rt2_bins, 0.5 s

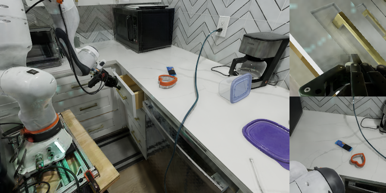R 465 162 -101, 54 -41 -73, -27 74 -62, 0. Camera 29 -605 418, 54 62 -57, 74 -67 -2

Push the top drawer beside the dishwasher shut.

0 152 122 127 121 121 135 255
